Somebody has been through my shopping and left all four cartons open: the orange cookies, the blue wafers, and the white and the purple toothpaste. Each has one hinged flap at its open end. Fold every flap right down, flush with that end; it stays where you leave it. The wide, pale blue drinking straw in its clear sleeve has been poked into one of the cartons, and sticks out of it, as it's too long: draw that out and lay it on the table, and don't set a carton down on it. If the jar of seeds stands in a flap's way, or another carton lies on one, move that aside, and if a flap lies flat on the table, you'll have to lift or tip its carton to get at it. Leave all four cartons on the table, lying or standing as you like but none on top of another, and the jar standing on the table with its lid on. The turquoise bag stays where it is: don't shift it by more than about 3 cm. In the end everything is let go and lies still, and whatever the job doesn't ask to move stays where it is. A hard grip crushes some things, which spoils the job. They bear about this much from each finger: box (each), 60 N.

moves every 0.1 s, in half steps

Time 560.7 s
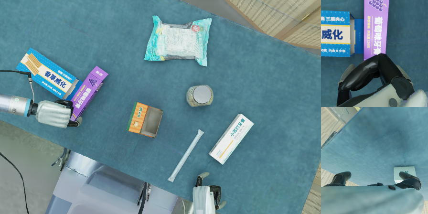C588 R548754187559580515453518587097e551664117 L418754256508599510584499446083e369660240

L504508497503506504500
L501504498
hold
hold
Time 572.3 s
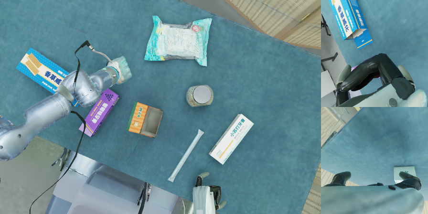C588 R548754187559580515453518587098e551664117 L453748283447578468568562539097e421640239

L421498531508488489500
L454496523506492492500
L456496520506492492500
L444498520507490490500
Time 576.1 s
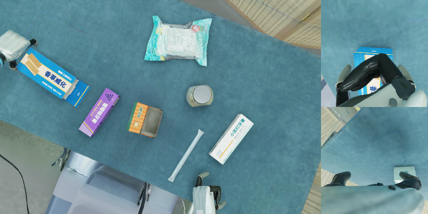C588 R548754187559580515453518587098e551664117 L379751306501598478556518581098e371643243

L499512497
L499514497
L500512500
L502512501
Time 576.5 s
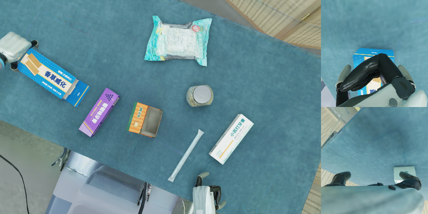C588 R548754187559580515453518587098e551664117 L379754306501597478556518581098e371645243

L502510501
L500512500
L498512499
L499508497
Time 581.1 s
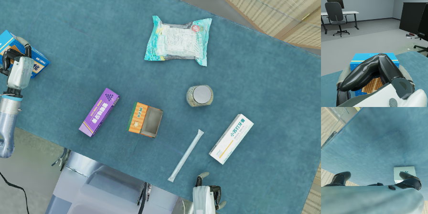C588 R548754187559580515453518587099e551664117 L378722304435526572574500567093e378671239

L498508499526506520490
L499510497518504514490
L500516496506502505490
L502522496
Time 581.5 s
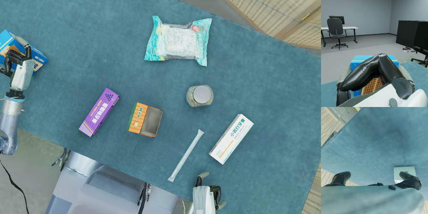C588 R548754187559580515453518587099e551664117 L377722305435511575576499565094e378680235

L502524496
L504524497494500499490
L505524496492500498490
L505524496492500498490
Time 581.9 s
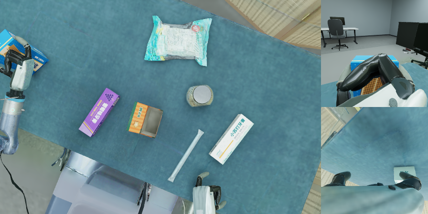C588 R548754187559580515453518587099e551664117 L377722305435510575575498566094e378681234

L505524496492502498490
L505524496492502498490
L505524496492502498490
L505524496492502498490
L505524496492502498490
L512522486492502498490
L521522477491502500490
L523522474492500498490
L517520477494500499490
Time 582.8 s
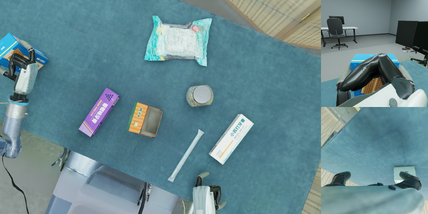C588 R548754187559580515453518587099e551664117 L380723302435511576576498565094e379681234

L514518482
L508516489
L506516489
L507516486
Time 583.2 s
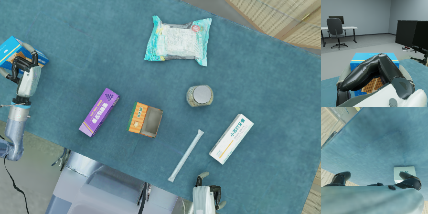C588 R548754187559580515453518587099e551664117 L382723299436511576576499565094e380682234

L508516484
L507514486e489504494
L506514489e487502495
L501514494
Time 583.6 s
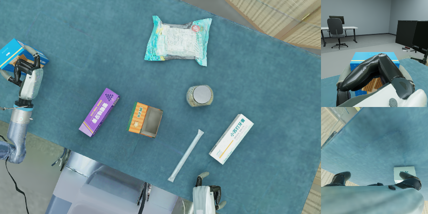C588 R548754187559580515453518587099e551664117 L384724298435511576576499565094e379682234

L500514496
L499514497
L499514497
L499514497
L499514497
L499514497
L499514497
L499486497
L499458497
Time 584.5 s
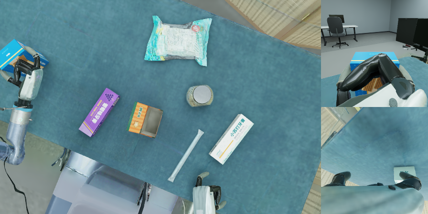C588 R548754187559580515453518587099e551664117 L384723297435514575576501565094e379679235

L500456500489498490490
L503466504483496480490
L503482504477494475490e473434522
L500484504477494475490e465434515
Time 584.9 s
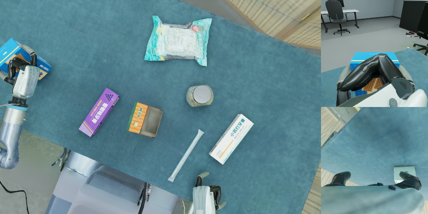C588 R548754187559580515453518587099e551664117 L384719297436531570574501567093e377668240

L498490504477494475490
L498496504476494476490
L500500504476494476490
L499504506477492475490
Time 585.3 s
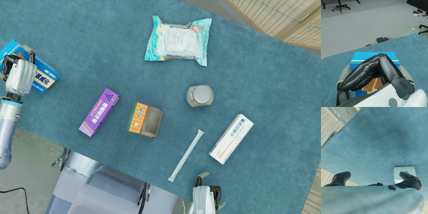C588 R548754187559580515453518587099e551664117 L384720297442557558571501571093e372655242

L499508506479492475490
L499512506479494475490
L498516504477494475490
L497518505479494475490
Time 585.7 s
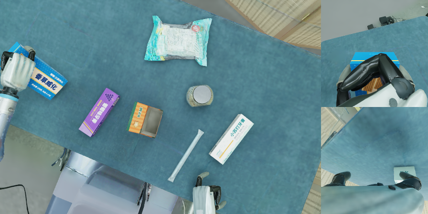C588 R548754187559580515453518587099e551664117 L384724297452577543567500574093e368645242

L497524505479494475490
L495528504479494475490
L495530504479494475490
L497534505479494475490
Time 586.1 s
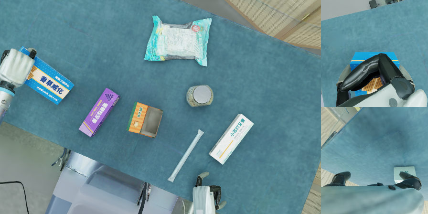C588 R548754187559580515453518587099e551664117 L384732296467591527564501577093e365640240

L496538507480494474490
L496542507480494474490
L495550504480496474490
L497558505480496474490
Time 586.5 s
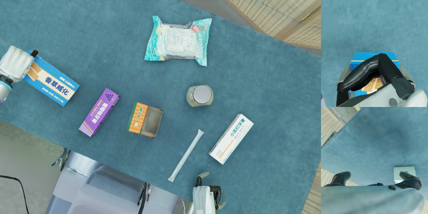C588 R548754187559580515453518587099e551664117 L384742297486599510560500580093e361641238

L496566503482496475490
L499568502482496475490
L497564501483496477490
L496556503486498479490
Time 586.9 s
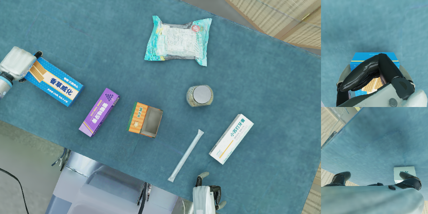C588 R548754187559580515453518587099e551664117 L384754297503600497557500582093e359649237

L499538502491498486490
L499524502495500493490
L502510501497500496514
L498500504500502500513
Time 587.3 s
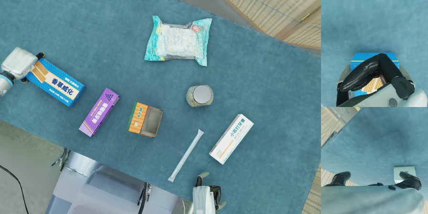C588 R548754187559580515453518587099e551664117 L384760297511599492556501583093e358654236

L498496504502500501513
L498496504502500501505
L501494503
L500490504
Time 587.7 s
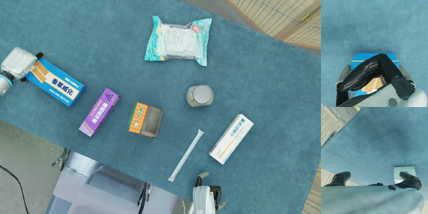C588 R548754187559580515453518587099e551664117 L384760297511599492556501583097e358654236

L501482503
L502476501
L501456503
L500438504
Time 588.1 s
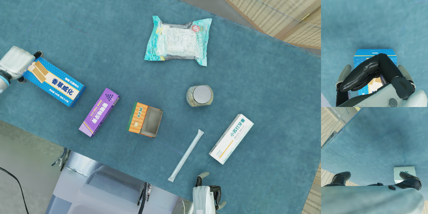C588 R548754187559580515453518587099e551664117 L384755296511599492556501583097e357649236

L499428506
L498428504
L498456504
L498484504
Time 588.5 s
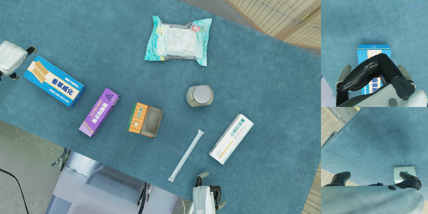C588 R548754187559580515453518587099e551664117 L384742297511599493556500583097e357637235

hold
hold
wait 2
R494496511502500510500 L522482493499502493500
R487490520503500520500 L544464485498504486500
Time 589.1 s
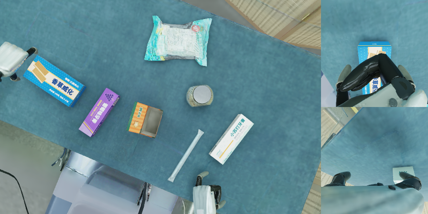C588 R547754188554583516453514587099e551663118 L386740296514599491557499582097e356636234

R483486527503498520500 L558452483500504482500
R491492518502498510500 L537468490502502488500
R491492518502498513500 L537470490500502487500
R486490522503498520500 L544464485499504484500
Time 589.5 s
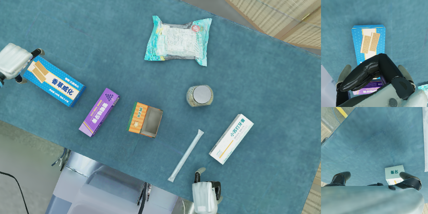C588 R545752192543589517452507587099e553661121 L395733293524597491558493581097e356632233

R488486527504498518500 L557454482500504482500
R493490517502498510500 L535470489501502489500
R492490519502498510500 L537470490499502488500
R485488524502498517500 L546464486499504484500
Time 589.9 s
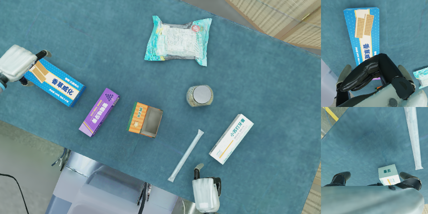C588 R543751195535592519451501587099e554659124 L402728290532594490558489581097e356629232

R482486529503498520500 L559454481500506482500
R492490519502498513500 L538472488499502488500
R494490520503498511500 L538472488499502488500
R490490524502500517500 L547466484499502484500
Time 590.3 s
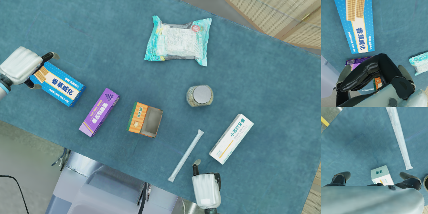C588 R540749200521596520451492587099e555658127 L413720286542590488559483579097e356626231

R485486528503498520500 L561456482501504480500
R494490520503498511500 L539472491500502487500
R492490519503498511500 L538472488499502488500
R488490523504500518500 L550468483498504486500
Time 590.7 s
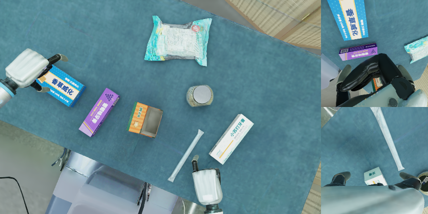C588 R538747203511597522452486587099e555658130 L421715284550586487558479579097e357625231

R485486528506498519500 L564460482499504481500
R490492519503498511500 L538474488500502487500
R490492519503498511500 L539476486500502487500
R485490524501500519500 L550472481499502484500
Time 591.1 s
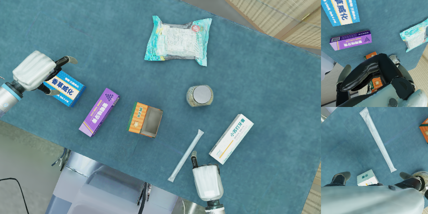C588 R535745208498597524454478586099e556658133 L432708280559579485557472577097e357625232

R482486529503498520500 L566464478499504481500
R490490519503498511500 L541478486499504488500
R490492519503498511500 L541480486499502488500
R485490524503500520500 L555476481499502484500
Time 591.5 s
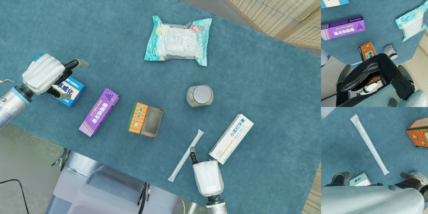C588 R533743212486596525457471586099e556659135 L441703276566573483556467576097e359627234

R482488529505498521500 L568468477500504479500
R488492519503498511500 L541480487499502488500
R488492519503498511500 L541484486498502487500
R483490523503500520500 L555480481499504484500
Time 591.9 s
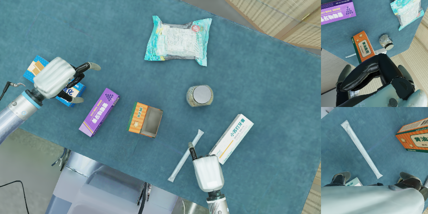C588 R530742216475593527461465585099e555661138 L452699273573566481554462575097e362631237

R481490528505498521500 L570476474500506479500
R488494519503498511500 L544484485498502487500
R488494519503500511500 L544490485498502487500
R483490523503500520500 L557488482499502484500e521550516
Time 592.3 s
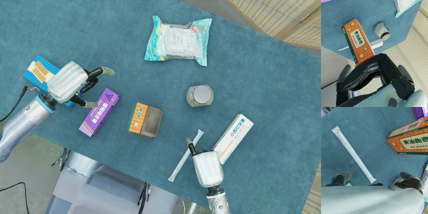C588 R527740220464589528465459584099e555664141 L462696269579558479551457574097e366637240

R482490526505498521500 L565488475499504481500
R488494519503498511500 L544490485498502487500
R485496515503500508500 L535496489500502491500
R488494514503500511500 L535498489501500489500
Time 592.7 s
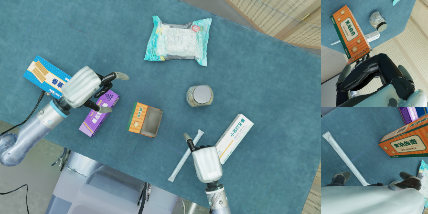C588 R524739224455584530469454583099e554666143 L471695266583551477549453574097e370646242

R490496515503500511500 L534500486500502491500
R492496511503500508500 L528498490499502493500
R491496509501498507500 L523498494499500493500
R495498509 L519500494501500494500
